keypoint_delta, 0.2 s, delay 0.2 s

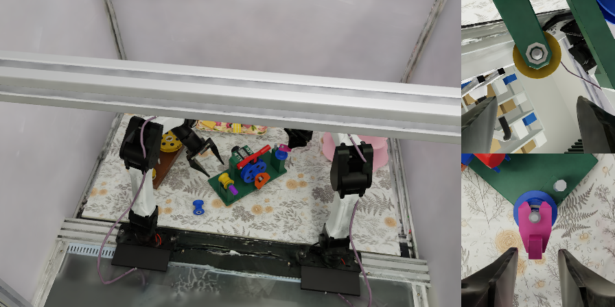R 206 1074 904, -62 76 18, 25 -2 97, 31. L -60 1120 826, 63 70 -35, 75 -42 50, 59. Camera 1262, 0 78 62, 100 0 0

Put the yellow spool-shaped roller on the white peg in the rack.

R491476425496496529509487534 L515512493497503500504499504
